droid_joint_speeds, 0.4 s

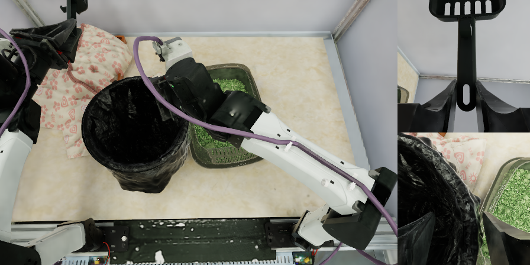R joints 52 100 99 -34 15 16, 333 59 257, 67 47 -57, 51 -85 -11, 59. L joints 9 77 65 11 24 -93, 447 271 370, 97 -26 -2, 3 4 100, 21. Camera 39 3 789, 35 -2 -94, -2 -100 1

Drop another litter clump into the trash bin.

[-0.02, 0.19, 0.78, -0.61, 0.02, 0.02, 0.31, 0.00, 0.00, 0.00, 0.00, 0.00, 0.00, 1.00]
